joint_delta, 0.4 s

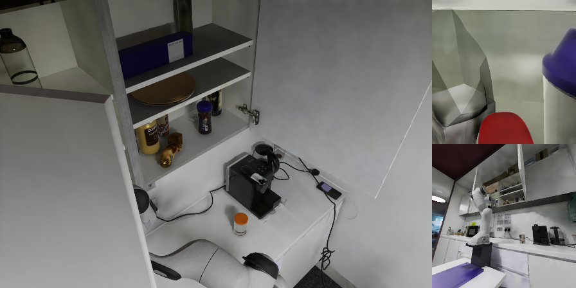R joints -32 -33 52 -102 20 150 51, 478 348 780, 90 25 -37, 27 -96 1, 31. Camera -359 496 1584, 58 -49 -64, -65 -76 0

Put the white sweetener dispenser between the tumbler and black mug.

R507504499501496494507495
